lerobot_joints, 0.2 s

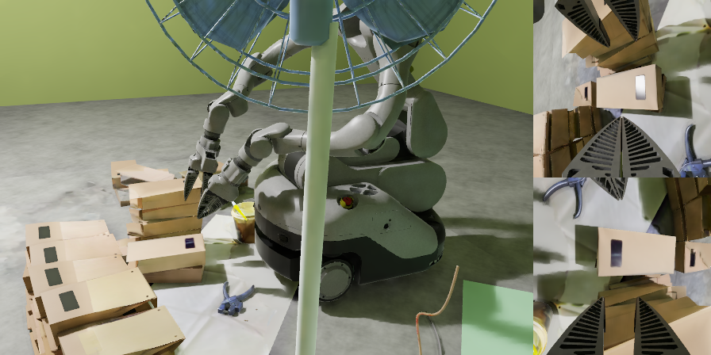R joints 0 -40 -83 -99 -11 -67 47, 536 -196 264, 28 -10 -95, 95 -10 29, 49. L joints 30 26 58 -97 42 36 -40, 548 -32 269, 53 -33 -78, -80 11 -59, 0. Camera 834 1425 936, -32 -88 -34, -94 34 0
{"right_j1.pos": -0.1, "right_j2.pos": -40.3, "right_j3.pos": -82.7, "right_j4.pos": -99.1, "right_j5.pos": -10.6, "right_j6.pos": -66.5, "right_j7.pos": 46.8, "right_grip.pos": 41, "left_j1.pos": 29.9, "left_j2.pos": 25.6, "left_j3.pos": 57.9, "left_j4.pos": -96.9, "left_j5.pos": 42.4, "left_j6.pos": 35.9, "left_j7.pos": -40.1, "left_grip.pos": 0}

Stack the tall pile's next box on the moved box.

{"right_j1.pos": -0.4, "right_j2.pos": -42.6, "right_j3.pos": -81.5, "right_j4.pos": -103.0, "right_j5.pos": -13.2, "right_j6.pos": -67.9, "right_j7.pos": 48.8, "right_grip.pos": 42, "left_j1.pos": 29.3, "left_j2.pos": 26.6, "left_j3.pos": 57.5, "left_j4.pos": -99.9, "left_j5.pos": 42.8, "left_j6.pos": 37.3, "left_j7.pos": -42.5, "left_grip.pos": 0}
